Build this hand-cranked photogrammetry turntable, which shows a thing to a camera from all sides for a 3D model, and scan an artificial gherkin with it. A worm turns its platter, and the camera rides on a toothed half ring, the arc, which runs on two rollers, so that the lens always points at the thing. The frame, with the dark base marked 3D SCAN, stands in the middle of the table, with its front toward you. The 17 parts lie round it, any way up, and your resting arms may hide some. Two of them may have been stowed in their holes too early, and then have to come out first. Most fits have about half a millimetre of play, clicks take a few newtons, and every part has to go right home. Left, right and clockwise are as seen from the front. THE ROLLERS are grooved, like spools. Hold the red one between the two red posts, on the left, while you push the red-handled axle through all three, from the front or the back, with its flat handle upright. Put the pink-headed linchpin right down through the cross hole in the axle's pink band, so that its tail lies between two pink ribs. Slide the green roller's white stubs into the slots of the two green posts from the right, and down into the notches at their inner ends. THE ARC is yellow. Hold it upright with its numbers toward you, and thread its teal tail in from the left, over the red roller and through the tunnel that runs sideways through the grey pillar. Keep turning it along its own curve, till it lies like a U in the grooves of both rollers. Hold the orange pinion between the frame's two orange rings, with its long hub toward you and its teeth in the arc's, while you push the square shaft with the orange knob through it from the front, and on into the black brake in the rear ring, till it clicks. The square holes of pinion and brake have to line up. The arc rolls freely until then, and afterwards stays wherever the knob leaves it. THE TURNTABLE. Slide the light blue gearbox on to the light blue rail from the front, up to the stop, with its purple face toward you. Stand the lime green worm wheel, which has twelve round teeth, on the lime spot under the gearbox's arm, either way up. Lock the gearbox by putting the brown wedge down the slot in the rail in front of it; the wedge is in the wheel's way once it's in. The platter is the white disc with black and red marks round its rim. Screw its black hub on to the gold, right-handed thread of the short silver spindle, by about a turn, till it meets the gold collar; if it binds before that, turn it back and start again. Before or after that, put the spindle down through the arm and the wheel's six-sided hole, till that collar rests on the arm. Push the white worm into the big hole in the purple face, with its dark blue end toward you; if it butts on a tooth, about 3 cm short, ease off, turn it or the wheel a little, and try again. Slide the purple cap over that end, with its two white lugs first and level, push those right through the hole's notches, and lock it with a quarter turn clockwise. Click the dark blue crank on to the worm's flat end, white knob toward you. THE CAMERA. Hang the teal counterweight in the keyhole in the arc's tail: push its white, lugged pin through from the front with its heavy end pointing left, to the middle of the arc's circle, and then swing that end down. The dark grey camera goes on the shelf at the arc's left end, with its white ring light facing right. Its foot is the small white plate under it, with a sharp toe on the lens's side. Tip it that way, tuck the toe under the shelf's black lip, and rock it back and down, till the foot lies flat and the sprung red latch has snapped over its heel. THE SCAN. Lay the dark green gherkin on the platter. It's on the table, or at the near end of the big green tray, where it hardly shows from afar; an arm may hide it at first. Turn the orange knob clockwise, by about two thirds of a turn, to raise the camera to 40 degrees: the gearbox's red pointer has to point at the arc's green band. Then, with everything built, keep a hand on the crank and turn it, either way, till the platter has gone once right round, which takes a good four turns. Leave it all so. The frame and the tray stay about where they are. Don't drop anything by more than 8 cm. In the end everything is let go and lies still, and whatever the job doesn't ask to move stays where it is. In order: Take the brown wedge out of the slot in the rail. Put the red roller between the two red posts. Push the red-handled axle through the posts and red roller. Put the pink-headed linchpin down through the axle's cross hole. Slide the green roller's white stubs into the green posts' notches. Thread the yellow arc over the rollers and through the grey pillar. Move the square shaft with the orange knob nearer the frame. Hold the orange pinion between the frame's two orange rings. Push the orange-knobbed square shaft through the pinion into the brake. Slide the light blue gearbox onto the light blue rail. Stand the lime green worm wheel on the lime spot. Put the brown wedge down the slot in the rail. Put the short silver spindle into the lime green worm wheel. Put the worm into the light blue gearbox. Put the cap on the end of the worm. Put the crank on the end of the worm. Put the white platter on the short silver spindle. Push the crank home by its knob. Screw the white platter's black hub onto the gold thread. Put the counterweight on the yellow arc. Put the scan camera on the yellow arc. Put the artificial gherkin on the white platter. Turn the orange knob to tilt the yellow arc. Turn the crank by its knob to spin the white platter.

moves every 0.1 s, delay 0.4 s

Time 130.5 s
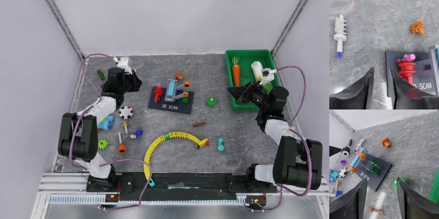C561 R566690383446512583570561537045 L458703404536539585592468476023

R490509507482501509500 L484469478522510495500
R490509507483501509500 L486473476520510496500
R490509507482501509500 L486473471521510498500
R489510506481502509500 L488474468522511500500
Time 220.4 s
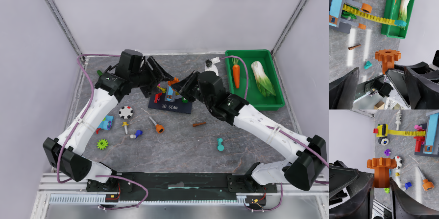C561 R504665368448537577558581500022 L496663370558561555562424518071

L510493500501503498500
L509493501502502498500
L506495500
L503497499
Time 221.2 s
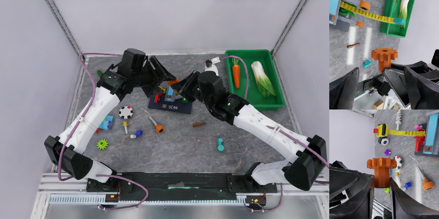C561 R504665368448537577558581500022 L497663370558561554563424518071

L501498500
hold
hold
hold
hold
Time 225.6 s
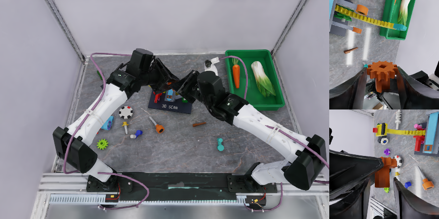C561 R504666368448537577558581500035 L503668374559561553562424518045

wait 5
R502501500
R502502500
R502502500
R502502500
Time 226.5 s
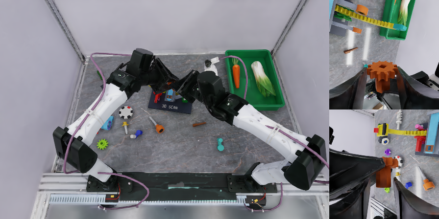C561 R503665368448537577558581501035 L503668374559561553562424518045

hold
hold
hold
hold
R505496494
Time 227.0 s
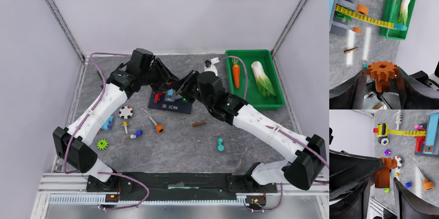C561 R504666368448537577558581501035 L503668374558561553562424519045

R509494488
R511492484
R511494483
R509499485497500498500
R506507490496500497500
R505510492495500496500
R504509492495500497500
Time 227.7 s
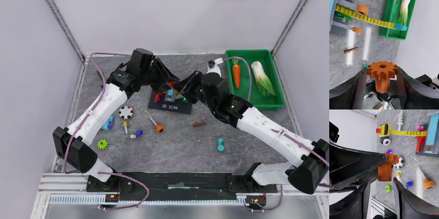C561 R506661365447533578556583503035 L503668374558561553562424519045

R505507490496500497500
R505504489497500498500
R506503489497500498500
R504506492496500498500
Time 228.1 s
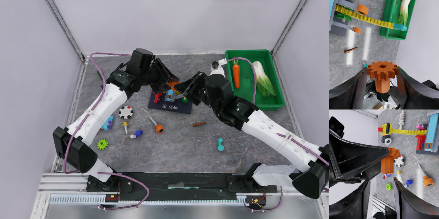C561 R508661363448534578557582502035 L503668374558561553562424519045

R503508495496500498500
R501510497496500498500
R500509497496500498500
R500509497496500498500
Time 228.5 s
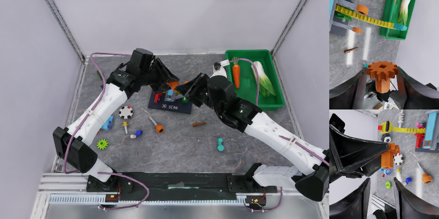C561 R510659361448534578557582503035 L503668374558561553562424519045

R500508498496500498500
R500506498497500499500
R499504499
R499502500
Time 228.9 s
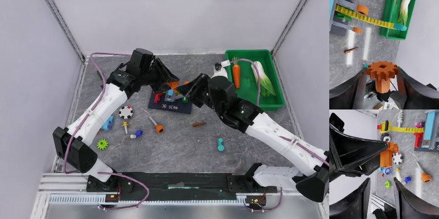C561 R510660360448535578558581502035 L503668374558561553562424519045

hold
hold
hold
R493507490503499494537 L502509511502504505490
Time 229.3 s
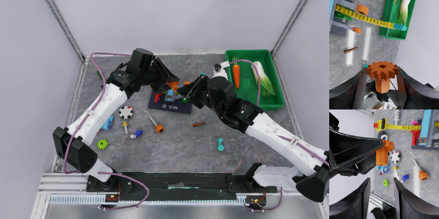C561 R510661360448537577559581501035 L503668374558561553562424519045

R487515480506499489537 L505519522504507510490
R487517478507499487526 L505522524504508511490
R490527486509499484500 L504531524504511514490
R492530496511500482500 L502532524506513516490
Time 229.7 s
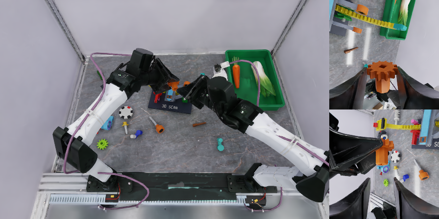C561 R510661359449537577559581500045 L503668374559561553563424518045

R493528501510500483500 L500525521506512514490
R487530501511497483500 L498530522506513515490
R487531503512496483500 L495535522505514516490
R488528503511496485500 L494532521504513515490
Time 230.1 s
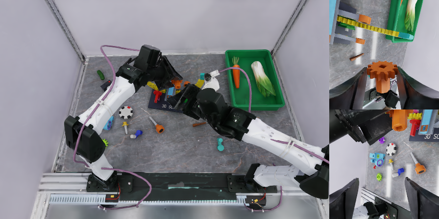C561 R504668351450540577569572507071 L507675383557565550571431510045

R486531501512495484500 L494536522504513515490
R486532502512494484500 L493538520503514515490
R488528502512494486500 L493533517503513513490
R488532502512494486500 L494525509502510510490
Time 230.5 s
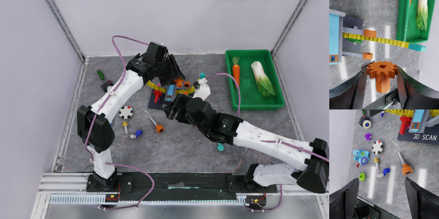C561 R500680349453544576580558515071 L510683390554569548580440497045

R489532501513493486500 L496516500501507506490
R489528501512493487500 L497507496500504504490
R490532501512492486500 L499506496500503502490
R490532502513492487500 L501507497500502502490
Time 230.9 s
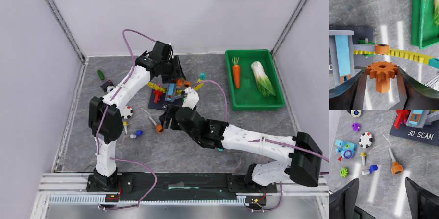C561 R496691348454546576586544525071 L511694396551574544585449486045

R491529502512492488500 L500508497
R492532500512491488500 L499508498
R493528501512491489500 L499508498
R493526501512491491500 L499508498
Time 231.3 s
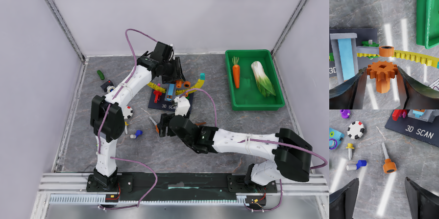C561 R493703346454547576589529535071 L510694396551574544585450485045

R494518502510493493500 L499508498
R495513504510494496500 L499508498
R495508504510494498500 L498508498
R496510503509494498500 L498508498
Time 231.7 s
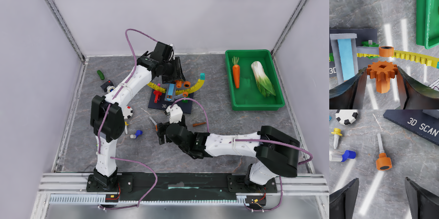C561 R491715344454548575588514546071 L510694396551574544585450485045

R496510502508494498500 L498506499
R495507502507494499500 L499503500
R495505502506495499500
R495505501505494499500
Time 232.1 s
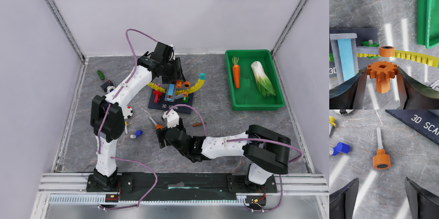C561 R491721345452546575586507551071 L510696396551575543586451484045

R495506500505494499500
R496507499505494499500
R496505500504496500500
R496502500503496500500
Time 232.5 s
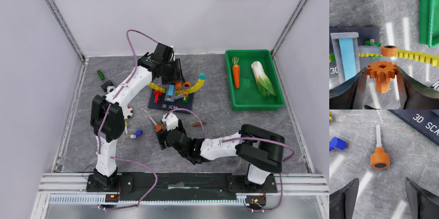C561 R491723345450543575584503554071 L510696396550575543586452483045

R495498500502497501500
R496498499502497501500
R497499499
R497499499
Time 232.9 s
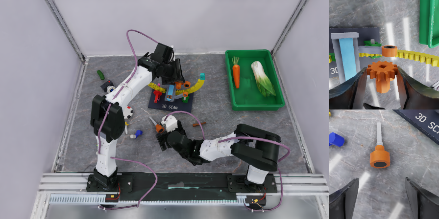C561 R491726345449542575583500556071 L510696396550575543586452483045

R498500499
hold
hold
hold
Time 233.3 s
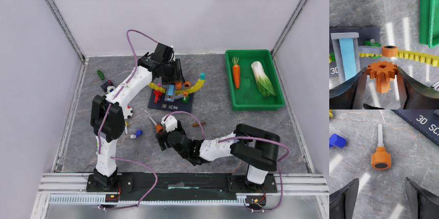C561 R490725345448541575582500557071 L510697396550575543586452483045

hold
hold
hold
hold
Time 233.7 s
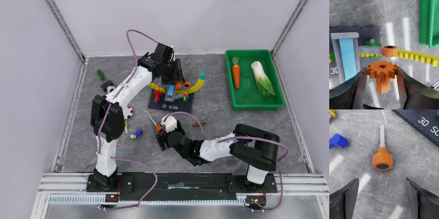C561 R490725345446540574581500559071 L510697396550575543586452483045

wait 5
R497505507499501500485
R495510514499501499485
R494508514500500500489
R489502517
R486493521502500505500
R485490521502501506500
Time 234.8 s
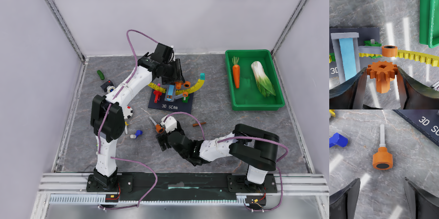C561 R490728345447543573581499559057 L510697396550575543586452483045

R486491520502501505500
R487492518502501504500
R487492517502501504500
R490492515502501504500
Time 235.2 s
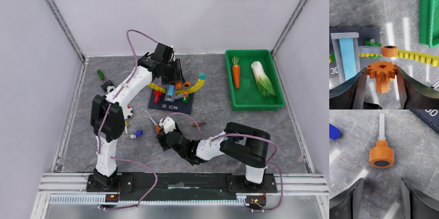C561 R489733347447545572580498560056 L510697396550575543586452483045

R492494515502501503500
R493495515502501502500
R492497516
R493498515
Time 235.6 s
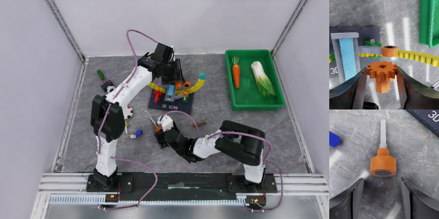C561 R486733349446544572580499560056 L510697396550575543586452483045

R495498513
R498498511
R499498510
R500498510
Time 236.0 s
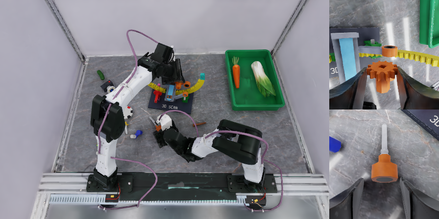C561 R484733351446542573580499560056 L510697396550575543586452483045

R500498510
R500498510
R500499508
R499499504
R499499501
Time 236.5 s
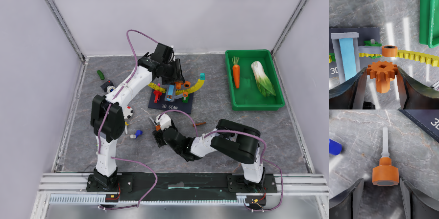C561 R484733351445541573580500560056 L510697396550575543586452483045

hold
hold
R499499500500500500465
R499499500500500501465
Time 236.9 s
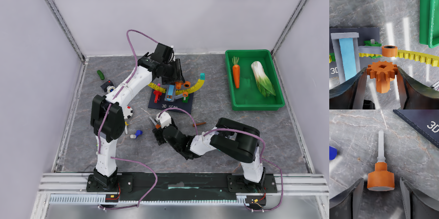C561 R484733353446541574581499559056 L510697396550575543586452483045

R500499500500500501476
R500499500500500501487
R500499500500500501487
R500499500500500501487
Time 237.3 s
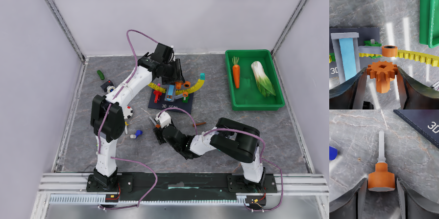C561 R484733353446542573581499559036 L510697396550575543586452483045

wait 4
R500487500
R501475500
R505461503498506504490
R509447507497512507490
R511441508497518512490
R515443507496522514490
R521454503496525514490
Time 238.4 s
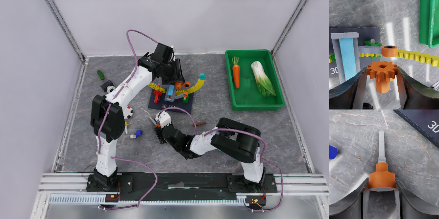C561 R485731353447543573580499560036 L510697396550575543586452483045

R524462499496526513490
R524469496498526514490
R523471494499526515490
R522476492501526517490
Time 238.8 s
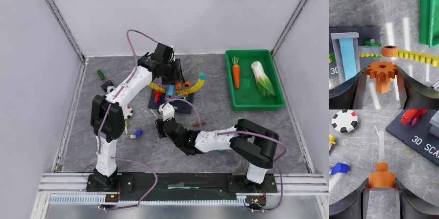C561 R487715355453539579588511547036 L510697396550575543586452484045

R525482493502527517490
R529488495503527516490
R534494496503528515490
R537497499504528514490
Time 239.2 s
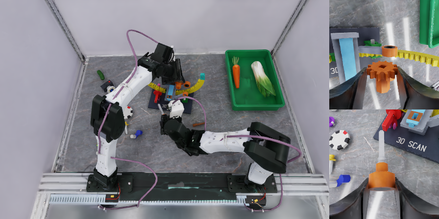C561 R493709354466536587593524526036 L510697396550575543586452484045

R538496501505528514490
R531495500504521510490
R529494501504518508490
R527493502504516506490
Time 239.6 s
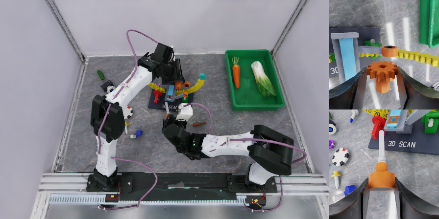C561 R498707354482531593592538505036 L510697396550575543586452484045

R527495502504515505490
R527497503504514503490
R524497501504512502490
R521497503503509500490
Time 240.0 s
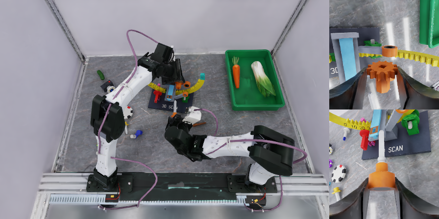C561 R504706355494527596588548492036 L510697396550575543586452484045

R519497506503507499490
R518497508502506498490
R516496508502505498490
R512495505502504498490
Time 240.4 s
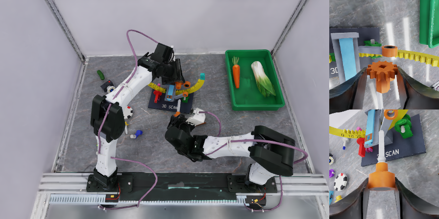C561 R506706356500525597584552486036 L510697396550575543586452484045

R510496502502503498490
R509497500502502498490
R509497499501502498490
R509498499501502497490
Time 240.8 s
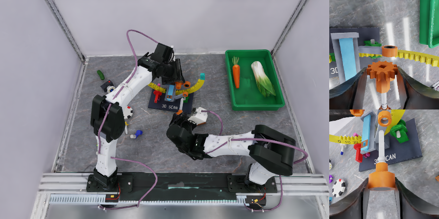C561 R509706358503525597584552484036 L510697396550575543586452484045

R509498499501503497490
R509498499501503497490
R508499499501502497490
R507500500501502497490
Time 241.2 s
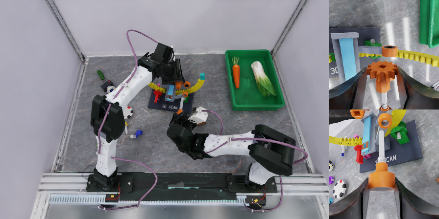C561 R509705359503524597583553484036 L510697396550575543586452484045

R505501500
hold
hold
hold
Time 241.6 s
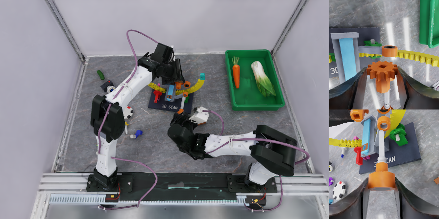C561 R511705358505523597584552483036 L510697396550575543586452484045

hold
hold
L502502499
L504504499
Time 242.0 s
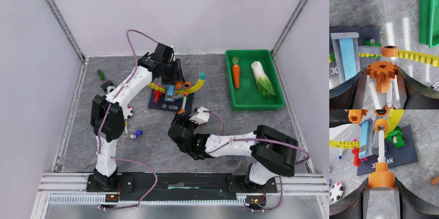C561 R511705358506523597584551483036 L510697396550575543586452484045

L504504499
L505506498
L506508499
L505508500
L504511500499500500490
L504513500
L504513500
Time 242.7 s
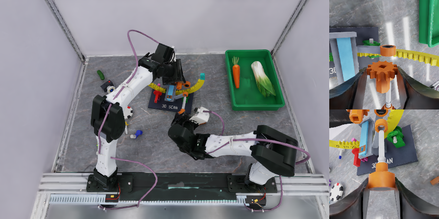C561 R511705358506523597584551483036 L511696395551575543586452482045

L504513499
L504511499
L504511499
L503512499
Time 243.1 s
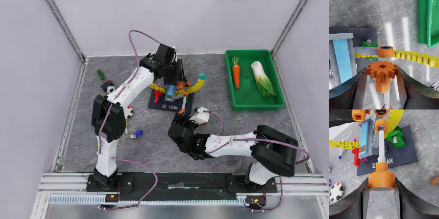C561 R511705358506523597584551483036 L512697396551575543586451482045

L503513499
L502512499
L501512499
L500511500
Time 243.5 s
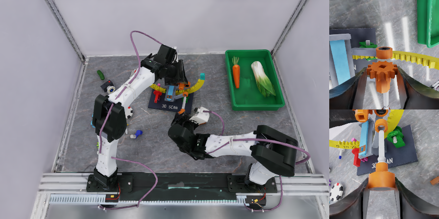C561 R511705358506523597584551483036 L514698395552574543585451482045

L500511500
L499511499
L499510499
L500509499
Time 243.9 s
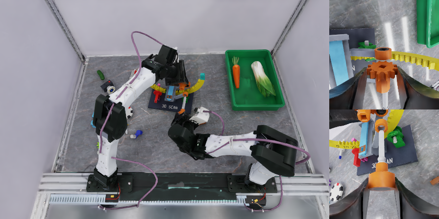C561 R511705358506523597584551483036 L514698395552574542585451482045

L500505500
hold
hold
hold
L501501500
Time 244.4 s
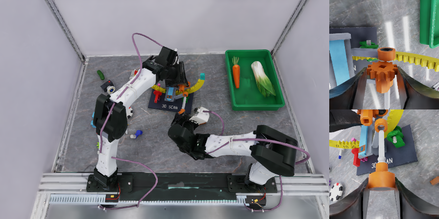C561 R511705358506523597584551483036 L514701395551575542586451483045

L502502500
L503503499
L503503499
L504504499
L504504500
L504505499
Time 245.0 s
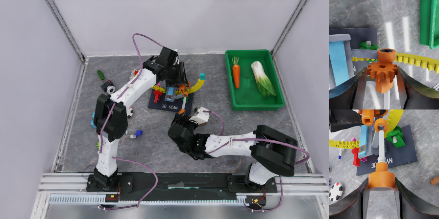C561 R511705358506523597584551483036 L515701395551575542586451483045

L504505499
L504504499
L504504499
L504504499
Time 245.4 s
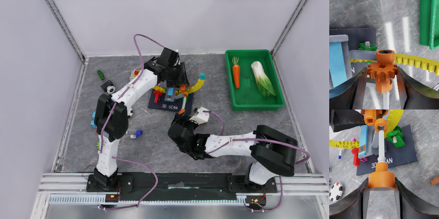C561 R511705358506523597584551483036 L516702395551575542586451483045

L503504499
L502503499
L501502499
hold
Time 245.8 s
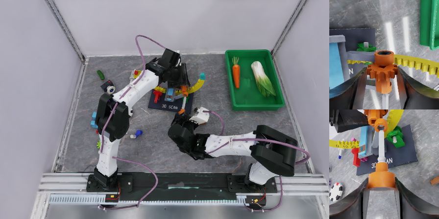C561 R511705358506523597584551483036 L517703395551575542586451483045

hold
L501502499
L502502499
L503503499
